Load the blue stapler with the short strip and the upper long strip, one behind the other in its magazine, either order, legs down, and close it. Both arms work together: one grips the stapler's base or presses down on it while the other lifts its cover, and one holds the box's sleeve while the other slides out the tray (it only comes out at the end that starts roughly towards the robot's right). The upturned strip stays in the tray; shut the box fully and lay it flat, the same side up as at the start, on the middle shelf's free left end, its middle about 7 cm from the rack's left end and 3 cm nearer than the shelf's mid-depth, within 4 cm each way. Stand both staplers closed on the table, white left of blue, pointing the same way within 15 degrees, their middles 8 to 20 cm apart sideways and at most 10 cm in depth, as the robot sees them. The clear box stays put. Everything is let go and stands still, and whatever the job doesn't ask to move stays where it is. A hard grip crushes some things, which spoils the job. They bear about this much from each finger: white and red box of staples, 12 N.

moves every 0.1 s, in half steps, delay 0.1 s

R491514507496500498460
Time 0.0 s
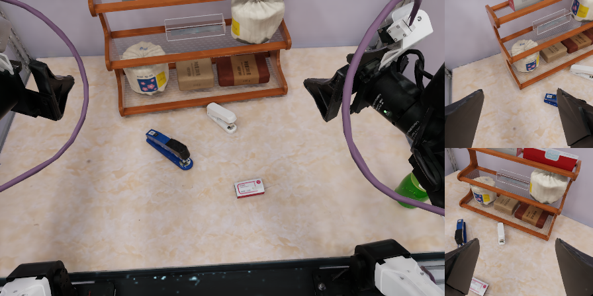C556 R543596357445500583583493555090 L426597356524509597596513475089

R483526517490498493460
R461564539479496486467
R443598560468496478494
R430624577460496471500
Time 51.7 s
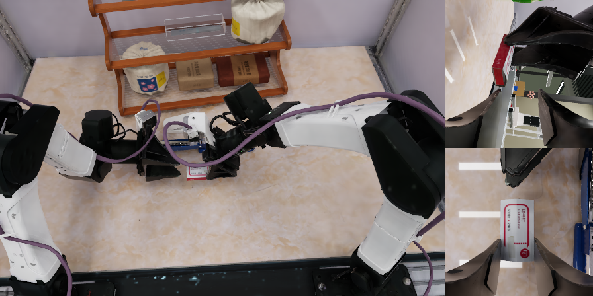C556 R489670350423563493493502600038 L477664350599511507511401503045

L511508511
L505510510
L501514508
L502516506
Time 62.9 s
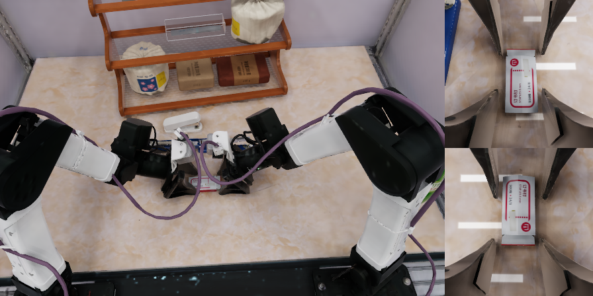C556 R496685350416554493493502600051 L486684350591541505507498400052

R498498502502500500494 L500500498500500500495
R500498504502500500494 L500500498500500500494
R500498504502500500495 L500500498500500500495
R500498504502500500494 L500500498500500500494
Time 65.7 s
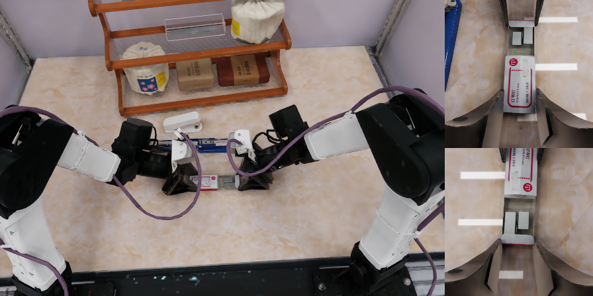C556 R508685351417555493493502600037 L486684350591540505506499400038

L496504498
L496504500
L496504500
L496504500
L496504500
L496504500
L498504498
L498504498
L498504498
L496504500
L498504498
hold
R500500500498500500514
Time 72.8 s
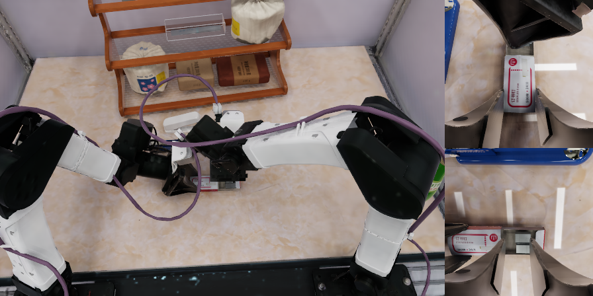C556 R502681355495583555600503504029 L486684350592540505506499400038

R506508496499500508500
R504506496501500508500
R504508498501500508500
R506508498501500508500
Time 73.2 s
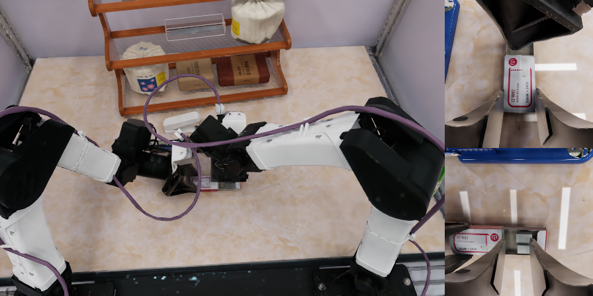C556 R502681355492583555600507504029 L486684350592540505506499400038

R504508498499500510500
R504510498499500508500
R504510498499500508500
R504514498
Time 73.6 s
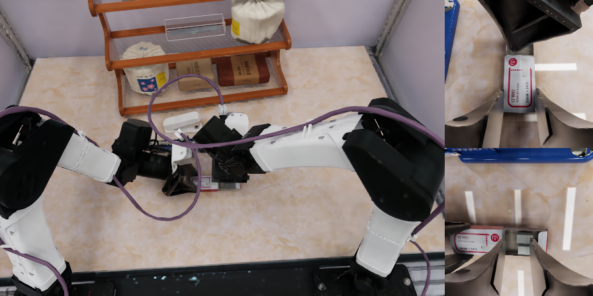C556 R501682355489583555599511504029 L486684350592540505506499400038

R506518496
R512514497
R518512497
R524510498
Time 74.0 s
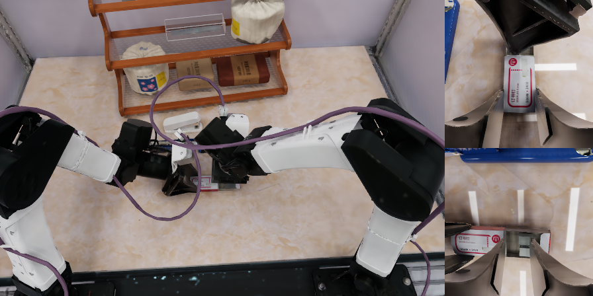C556 R501683355488583555599512504029 L486684350592540505506499400038

R528506498
R528498498
R528494498
R530492498
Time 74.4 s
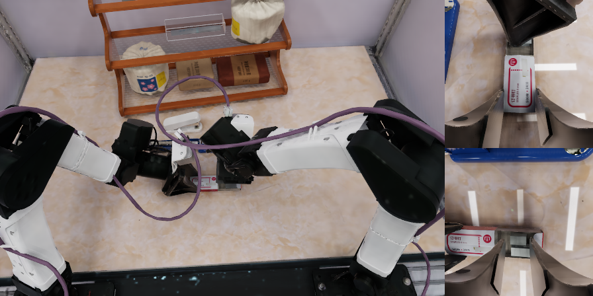C556 R504682355487583555599513504029 L486684350592540505506499400038

R530496498
R527502494
R521508491
R511512489499498492500
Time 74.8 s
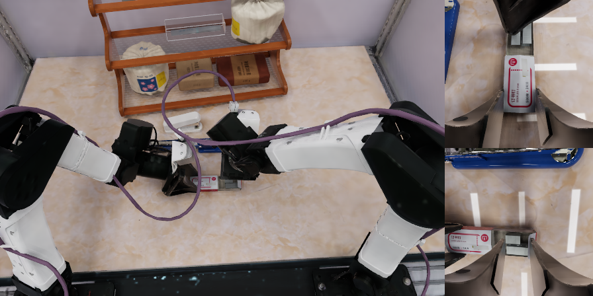C556 R506680356486582556599514504029 L486684350592540505506499400038

R505514490497500486500
R497514490498500478500
R484512495500500470500
R480514499502502472500
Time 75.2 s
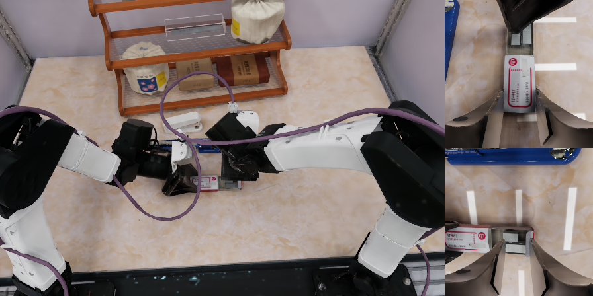C556 R505680355490583555599509505029 L486684350592540505506499400038

R490520499502504474500
R510520499501506480500
R516516501501508486500
R512510501503506490500
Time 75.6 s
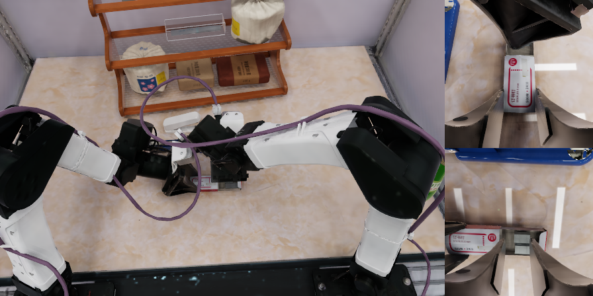C556 R503681355495584554600502506029 L486684350592540505506499400038

R508508503505506492500
R506508502505506492500
R506508502504506494500
R504508502502504494500
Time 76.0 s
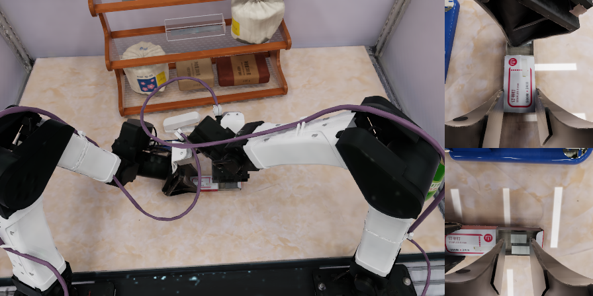C556 R503682355497583555600500505029 L486684350592540505506499400038

R504506502
hold
hold
hold
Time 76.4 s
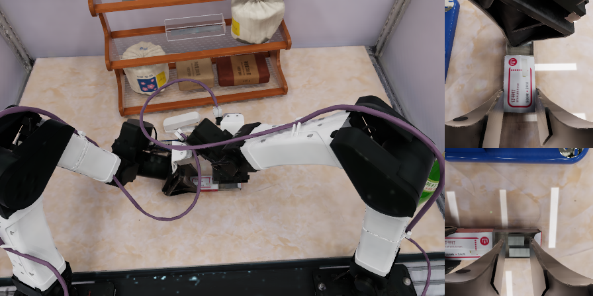C556 R504683355500583556600498504029 L486684350592540505506499400038

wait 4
R498498500500500502500
hold
R498500500500500506500
R498500500500500506500
R498500498499500508500
R498500498499500510500
R500500496499500510500
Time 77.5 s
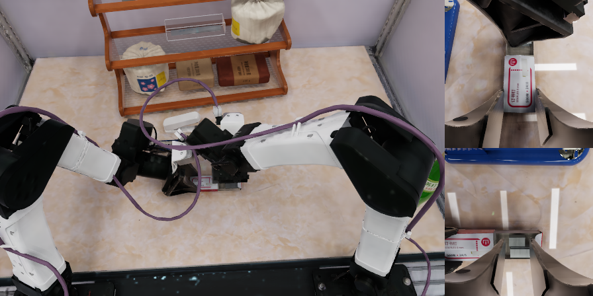C556 R503682356499583556600499504029 L486684350592540505506499400038

R504502494497500510500
R507502492497500510500
R509500493497500510500
R506498494497500510500
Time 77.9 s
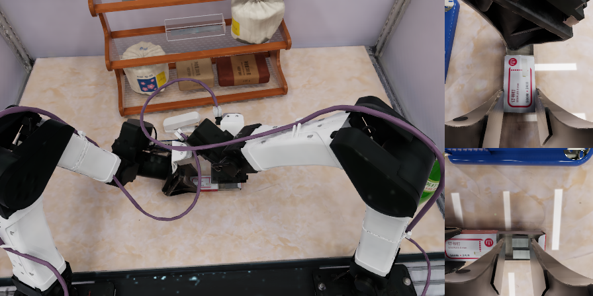C556 R503683355496583556600502504029 L486684350592540505506499400038

R506498496497500510500
R502498500499500510500
R502504500499500508500
R500504498
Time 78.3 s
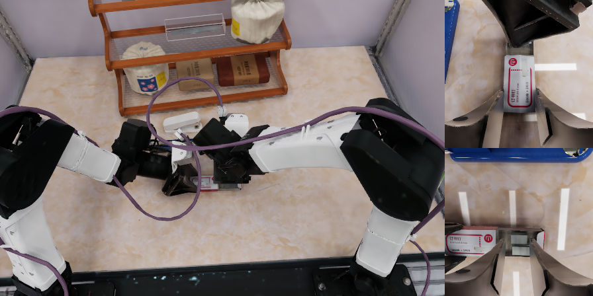C556 R504682355492583556600507504029 L486684350592540505506499400038

R498502500500498506500
hold
R500500500500500506500
hold
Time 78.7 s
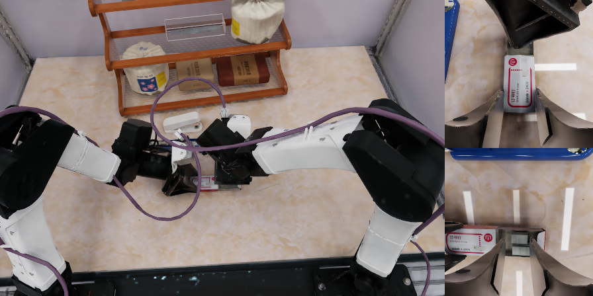C556 R503683354490583555599510504029 L486684350592540505506499400038

R500500500500500504500
R502504500
R506508500
R510508501
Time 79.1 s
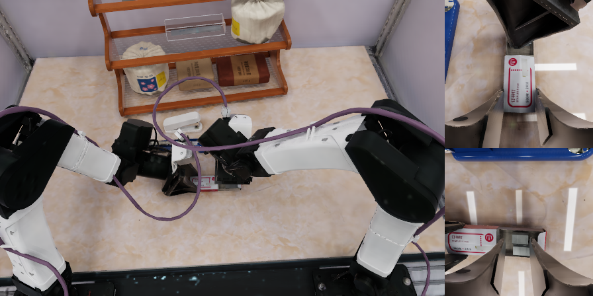C556 R503683354488583555599512504029 L486684350592540505506499400038

R514504499
R516498501
R518494501
R520492501
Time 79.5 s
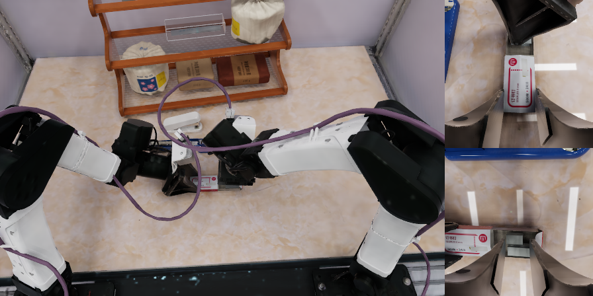C556 R505683355488582555599513503029 L486684350592540505506499400038

R522494500
R520496499
R516498499
R512500497
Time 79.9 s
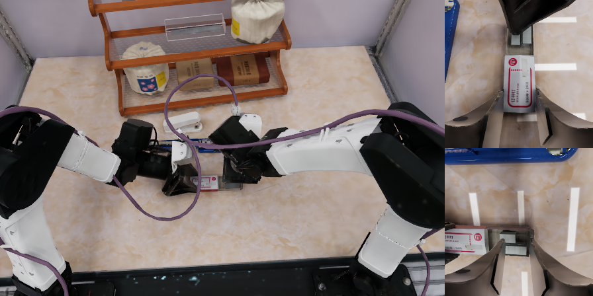C556 R508681355487582556599514502029 L486684350592540505506499400038

R508502497
R506504496
R506504496
R506504496
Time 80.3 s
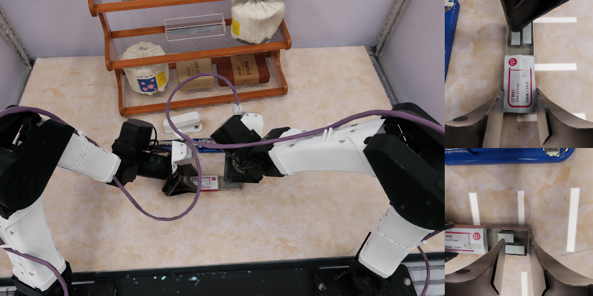C556 R508681355487582556599514503029 L486684350592540505506499400038

R506504496
R506504496
R504504496
R504504496
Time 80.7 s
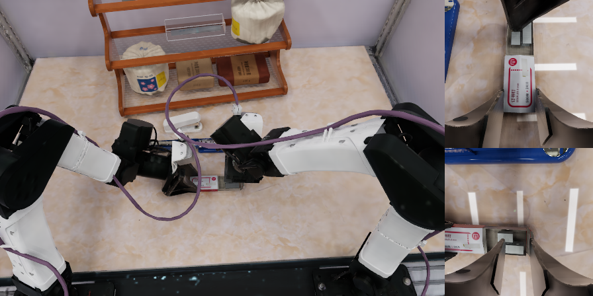C556 R508681355487582556599513504029 L486684350592540505506499400038

R504504498
R504504498
hold
hold
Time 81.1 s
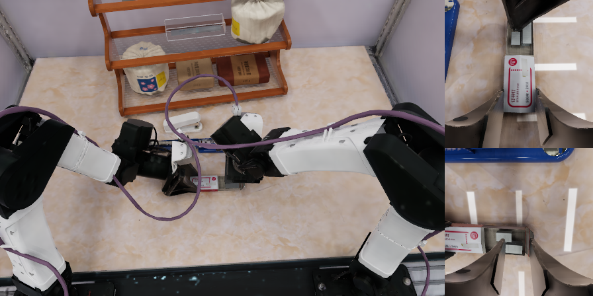C556 R509682355488582555599512504029 L486684350592540505506499400038

hold
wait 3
R494500500500500496500
R486500499501500492500
R474498500501500484500
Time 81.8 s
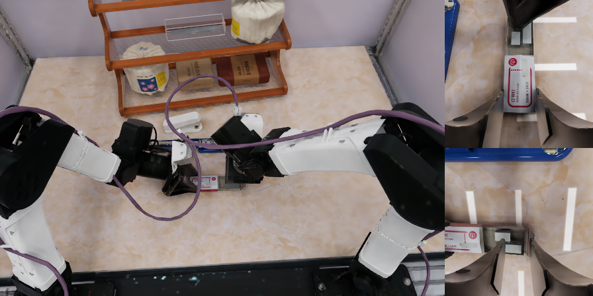C556 R509682354489583555599511504029 L486684350592540505506499400038

R462496505502500476500
R457496509504502478500
R467500508505504482500
R487500507507506488500
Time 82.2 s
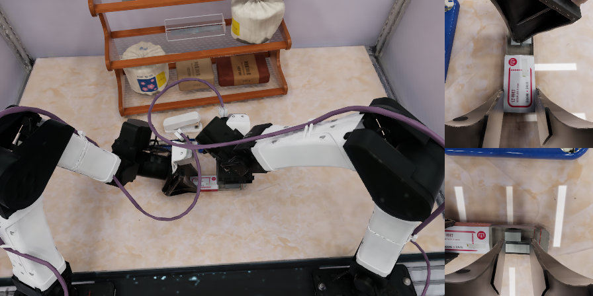C556 R504683354495585553600502506029 L486684350592540505506499400038

R493498508507506492500
R489492511506504496500
R487490513506504498500
R485490513506504498500
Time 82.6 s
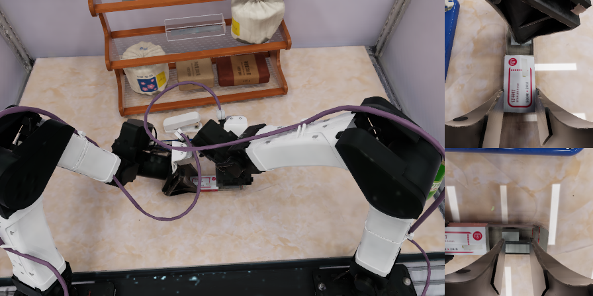C556 R506684353498585553600499506029 L486684350592540505506499400038

R483490513508504499500
R483492511508504501500
R492496505
hold
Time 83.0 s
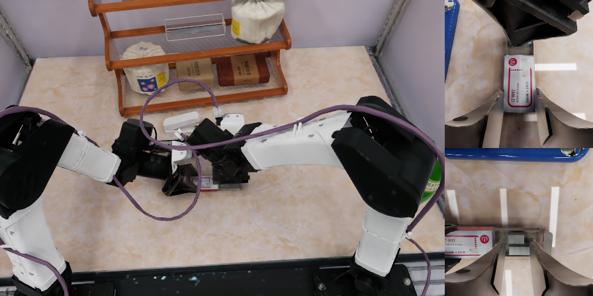C556 R504683354499583555600498504029 L486684350592540505506499400038

hold
hold
hold
hold
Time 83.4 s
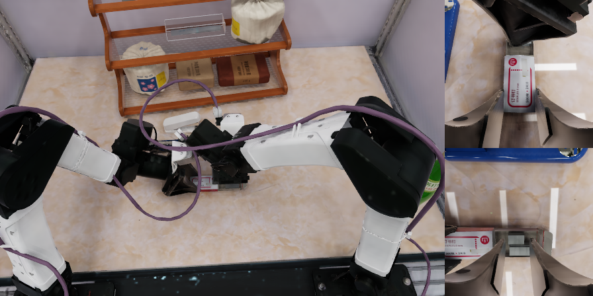C556 R504683355500583556600498504029 L486684350592540505506499400038

R496504502500496500500
R496508502500494500500
R496510502500494500500
R496512502500494502500
R498512502498494500500
R500512500
